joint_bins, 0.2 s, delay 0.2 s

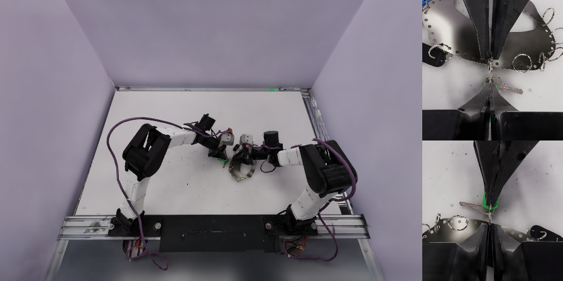R joints 12 100 34 20 -60 -42, 288 -104 38, 15 92 -36, 99 -16 -1, 2. L joints -36 124 79 -16 54 45, 297 -61 31, -25 -82 -52, -97 20 15, 2. Camera -110 11 854, 52 -1 -86, -1 -100 0

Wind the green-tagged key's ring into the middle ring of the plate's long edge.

129 127 126 131 129 130 0 128 128 128 128 128 128 0
